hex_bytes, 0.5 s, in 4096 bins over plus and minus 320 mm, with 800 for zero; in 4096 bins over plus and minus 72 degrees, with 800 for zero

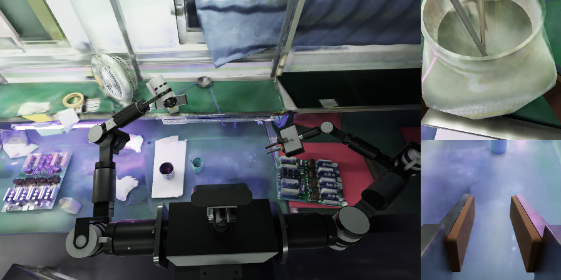R 291 1037 627, -82 58 -6, -7 0 100, 24. L -203 881 823, -15 71 69, 98 0 21, 56. Camera 1245, -1 83 55, 100 1 0

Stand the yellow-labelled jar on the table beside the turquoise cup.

800800800800800800AE48317FB7C180080080070D
